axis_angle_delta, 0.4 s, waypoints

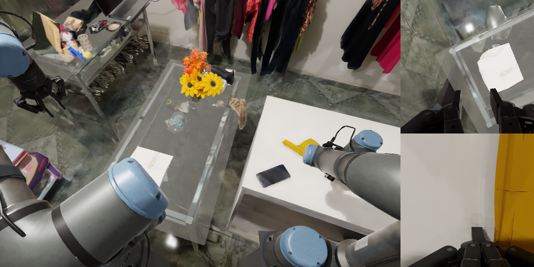R 311 -568 87, 1 0 -100, 75 -66 1, 0. L 357 457 503, -1 -1 -100, 76 -65 0, 36. Camera -95 -11 1031, 56 2 -83, 1 -100 -2

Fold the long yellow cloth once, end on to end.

right position: 0.3 -0.3 -0.1
left position: 0.0 0.0 0.0; rotation: 0.38 -0.93 0.00 0.1; gripper: 3.5
